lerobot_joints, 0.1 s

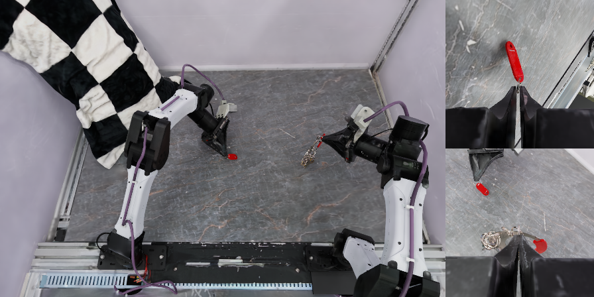R joints -19 54 50 -35 -64 -43, 264 -243 253, 61 75 -26, 79 -60 12, 1. L joints -23 139 112 -67 47 10, 340 35 47, -32 -65 -69, -38 -57 73, 3. Camera -164 9 963, 49 3 -87, 1 -100 -3
{"right_j1.pos": -18.9, "right_j2.pos": 54.0, "right_j3.pos": 50.2, "right_j4.pos": -34.6, "right_j5.pos": -64.3, "right_j6.pos": -42.6, "right_grip.pos": 2, "left_j1.pos": -22.6, "left_j2.pos": 138.8, "left_j3.pos": 112.1, "left_j4.pos": -66.8, "left_j5.pos": 46.5, "left_j6.pos": 9.9, "left_grip.pos": 3}

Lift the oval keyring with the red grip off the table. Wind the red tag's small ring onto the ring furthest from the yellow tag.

{"right_j1.pos": -18.9, "right_j2.pos": 54.0, "right_j3.pos": 50.2, "right_j4.pos": -34.6, "right_j5.pos": -64.3, "right_j6.pos": -42.6, "right_grip.pos": 0, "left_j1.pos": -21.7, "left_j2.pos": 134.7, "left_j3.pos": 106.3, "left_j4.pos": -59.2, "left_j5.pos": 47.3, "left_j6.pos": 4.4, "left_grip.pos": 0}
